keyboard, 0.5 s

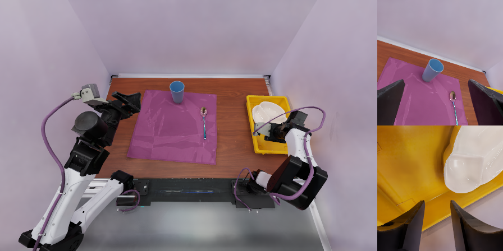R 467 756 365, 6 89 45, 15 -45 88, 36. L -223 471 374, 8 -1 100, 87 -49 -8, 87. Camera 853, 0 88 48, 100 0 0

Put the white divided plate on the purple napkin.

R> d3 f36 w24 q1 x6
